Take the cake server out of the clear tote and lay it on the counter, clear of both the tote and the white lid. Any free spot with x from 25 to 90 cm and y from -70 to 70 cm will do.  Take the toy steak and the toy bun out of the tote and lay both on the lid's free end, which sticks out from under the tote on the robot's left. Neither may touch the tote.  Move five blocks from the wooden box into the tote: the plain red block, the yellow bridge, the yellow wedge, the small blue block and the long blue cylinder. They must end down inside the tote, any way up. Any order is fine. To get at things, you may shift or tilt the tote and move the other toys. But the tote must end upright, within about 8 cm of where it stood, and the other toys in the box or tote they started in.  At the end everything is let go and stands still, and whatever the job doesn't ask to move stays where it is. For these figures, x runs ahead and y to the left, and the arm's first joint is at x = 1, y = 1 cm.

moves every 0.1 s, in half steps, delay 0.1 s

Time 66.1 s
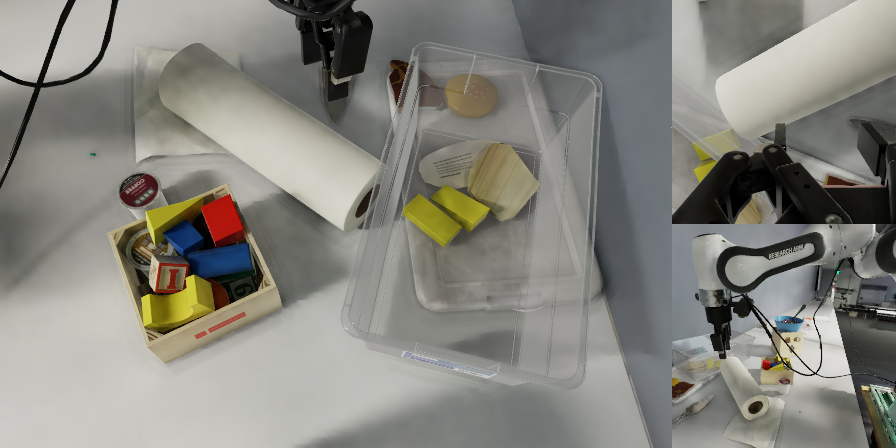C563 R495610345498599484466514593056e386522311

R444492448509596499500
R440492447508596494500
R441492445507596492500
R441492445506596489500
R441492445506596489500
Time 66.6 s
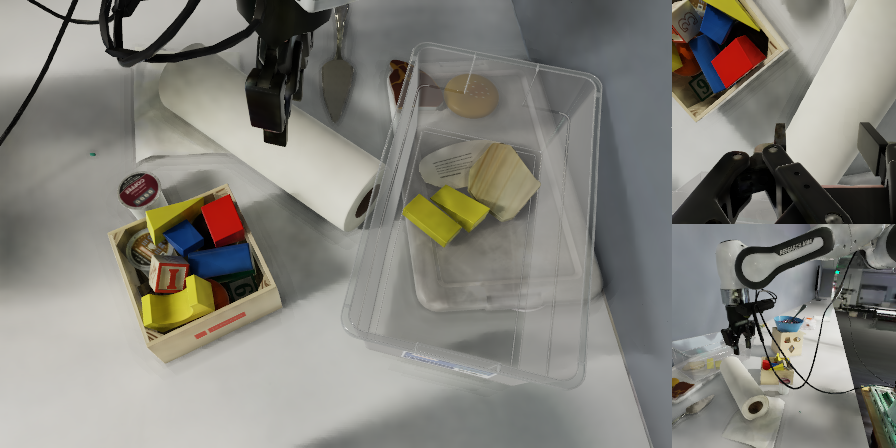C563 R485610332492599490527512596056e378515306

R442492448507596487500
R446492449507596487500
R448492450507596487500
R457500461507584487500
R466508471506570489500
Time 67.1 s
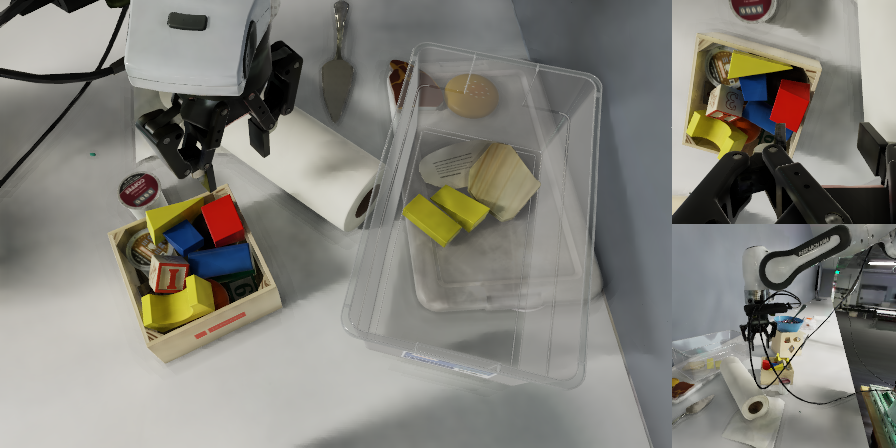C563 R474610319493600494577509563056e367507301

R481518489507546492500
R494526500506526494500
R506518508506512496500
R513508511506506496500
R519496513506504496500
